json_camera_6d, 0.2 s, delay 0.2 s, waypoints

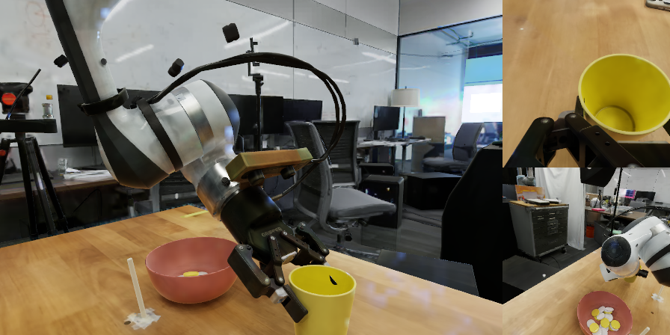R 81 159 376, 58 65 -49, -71 10 -70, 72. Camera 296, -2 -99 -14
{"arm": {"position": [0.081, 0.159, 0.376], "rotation": [0.406, -0.755, -0.515, -0.706, 0.099, -0.702], "gripper": 0.072}}

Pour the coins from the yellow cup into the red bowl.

{"arm": {"position": [0.086, 0.189, 0.380], "rotation": [0.394, -0.764, -0.511, -0.704, 0.107, -0.702], "gripper": 0.032}}
